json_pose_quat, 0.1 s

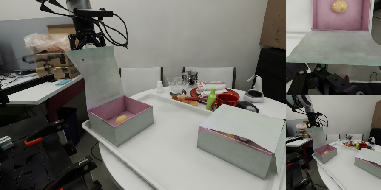R 415 264 284, 1 -15 -99, -100 -9 0, 82. Camera 142 -382 390, 59 71 -39, 75 -66 -6
{"arm": {"position": [0.415, 0.264, 0.284], "rotation": [0.052, 0.737, -0.672, 0.054], "gripper": 0.082}}

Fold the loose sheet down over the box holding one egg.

{"arm": {"position": [0.412, 0.219, 0.293], "rotation": [0.040, 0.734, -0.677, 0.040], "gripper": 0.083}}
